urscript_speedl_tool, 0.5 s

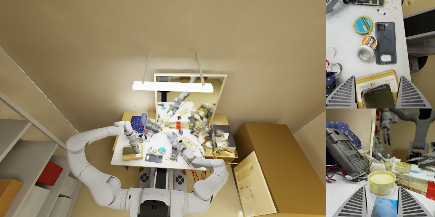R 61 1273 743, -49 26 83, 86 0 51, 64. L -211 1162 549, 23 97 -3, -15 0 -99, 87. Camera 1313, -1 76 65, 100 1 0

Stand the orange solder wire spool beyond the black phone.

speedl(in_tool([-0.041, -0.294, -0.163, 0.75, -0.14, -0.26]), a=5) # right
rq_move(121) # right
speedl(in_tool([0.000, 0.001, 0.000, 0.00, 0.00, 0.00]), a=5) # left
rq_move(67) # left
